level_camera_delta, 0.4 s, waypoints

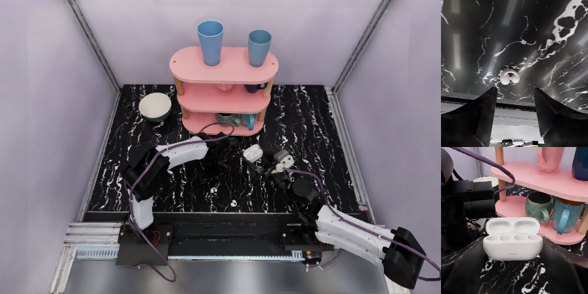R 116 740 391, -56 -14 81, 82 0 57, 68. L -34 933 363, 5 100 -7, 94 -2 34, 48. Camera 973, -1 87 50, 100 1 0

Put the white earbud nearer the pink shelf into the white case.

R500501500500500500459 L494502496497500504501
